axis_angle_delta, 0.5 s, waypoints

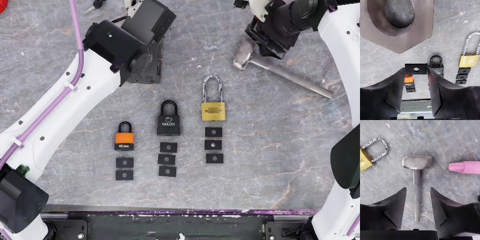R 435 -197 113, 14 40 -90, 90 -43 -6, 48. L 355 77 124, 30 0 -95, -6 -100 -2, 41. Camera 142 -6 851, 15 0 -99, 1 -100 0

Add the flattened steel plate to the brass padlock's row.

right position: -0.8 -0.1 1.8; rotation: -0.11 0.99 0.01 1.7; gripper: 4.8
left position: -6.3 -5.3 1.6; rotation: -0.21 -0.44 0.88 2.8; gripper: 3.1
